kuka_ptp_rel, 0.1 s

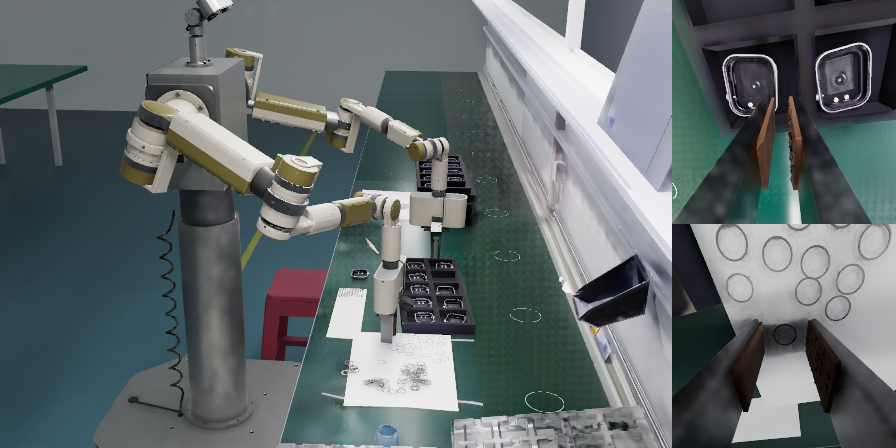R joints -22 60 -92 -109 -80 -107, 473 -242 20, 0 -1 -100, -18 -98 1, 30. L joints 14 79 -62 -79 82 42, 585 179 54, 0 0 -100, -100 6 0, 9. Camera 516 -1839 869, -10 93 -34, 99 10 0

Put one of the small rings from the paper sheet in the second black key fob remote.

R: PTP_REL {A1 -0.18, A2 0.05, A3 0.12, A4 -0.17, A5 0.11, A6 -0.04}
R: GRIP(28.7)
